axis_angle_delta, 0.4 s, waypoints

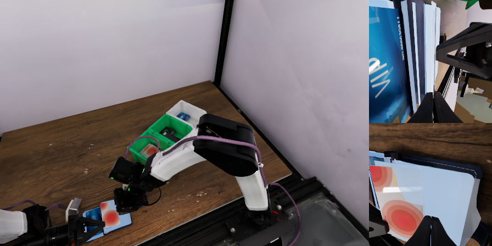R 198 95 20, 0 57 -82, 1 -82 -57, 0. L 175 161 31, 0 -93 -36, -1 -36 93, 0. Camera -117 0 707, 64 -27 -72, -39 -92 0

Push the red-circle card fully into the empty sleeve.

right position: -0.1 -0.2 -0.2; rotation: -0.78 0.62 0.09 1.3
left position: 0.0 0.2 -0.4; rotation: 1.00 0.00 -0.08 1.5; gripper: 0.0
